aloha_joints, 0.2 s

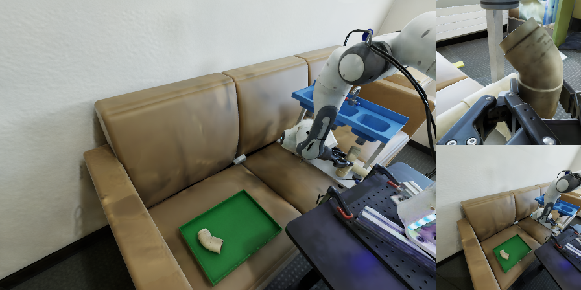R joints -1 79 -9 -92 -52 105 -15, 334 -286 152, -58 -78 -21, -80 59 2, 49. Camera 29 642 820, 64 -40 -66, -47 -88 7
[-0.013, 1.387, -0.155, -1.603, -0.912, 1.833, -0.263, 0.55]

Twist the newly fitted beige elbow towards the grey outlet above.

[-0.032, 1.416, -0.143, -1.553, -0.885, 1.803, -0.292, 0.09]
